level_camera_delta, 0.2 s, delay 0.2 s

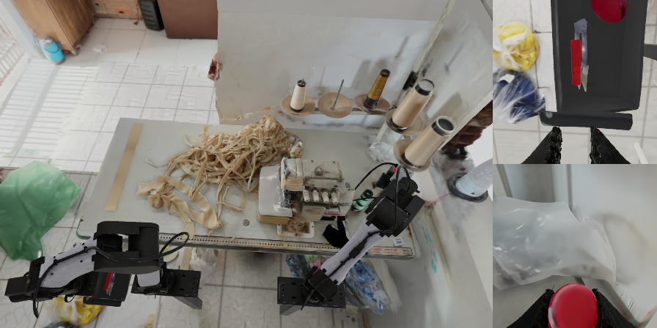R 576 958 551, 40 28 87, 91 1 -42, 26. L -465 924 146, -8 98 18, 99 10 -7, 21. Camera 1000, 1 86 52, 100 -1 0

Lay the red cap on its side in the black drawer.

R493490489500499499474 L500500500500500500501
